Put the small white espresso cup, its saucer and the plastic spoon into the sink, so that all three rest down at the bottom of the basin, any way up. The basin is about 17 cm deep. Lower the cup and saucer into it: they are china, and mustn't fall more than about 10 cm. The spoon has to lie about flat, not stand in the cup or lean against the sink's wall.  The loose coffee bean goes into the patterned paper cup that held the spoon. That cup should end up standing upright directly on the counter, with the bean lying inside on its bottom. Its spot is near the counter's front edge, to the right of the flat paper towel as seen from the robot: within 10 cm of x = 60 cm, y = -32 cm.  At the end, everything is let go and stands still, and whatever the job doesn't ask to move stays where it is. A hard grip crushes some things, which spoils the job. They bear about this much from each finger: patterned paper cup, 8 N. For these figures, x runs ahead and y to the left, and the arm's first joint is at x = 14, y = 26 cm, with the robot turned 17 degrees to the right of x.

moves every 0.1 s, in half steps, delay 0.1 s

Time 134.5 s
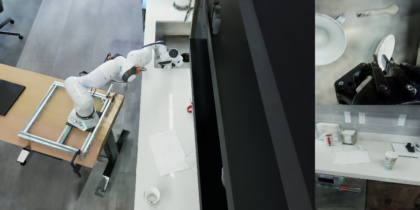C557 R536924643508582557515442580022e443833539

R497502518501502496522
R500504512501502496513
R501504504
R504504499
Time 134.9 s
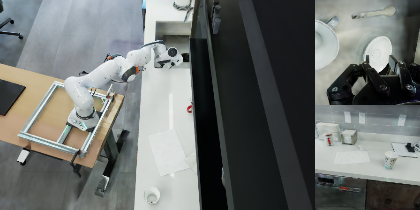C557 R535924646509581558514441580049e442834540

R505502495
R503498496
R503498496
R501498496
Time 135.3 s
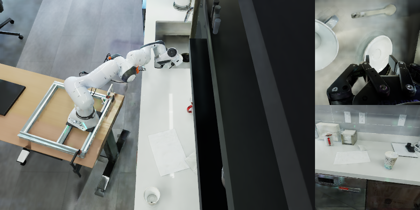C557 R535925646510581558514441580049e442835540

R501500496
R501500496
R501500496
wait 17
R494478485
R492456472
R494404465
R496360465
